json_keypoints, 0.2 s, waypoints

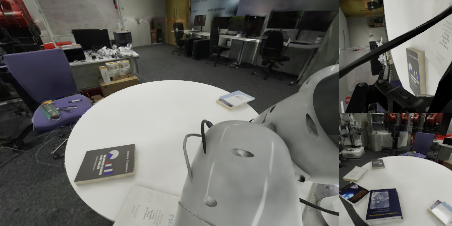R 342 493 133, 79 -57 -23, -12 22 -97, 87. Camera 228 464 562, 63 -50 -60, -64 -77 -3
{"arm": {"points": [246.9, 561.4, 160.6, 348.3, 481.4, 184.5, 335.0, 505.1, 81.1]}}

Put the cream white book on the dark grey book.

{"arm": {"points": [250.9, 560.7, 112.8, 342.5, 470.3, 139.6, 329.0, 489.2, 34.9]}}
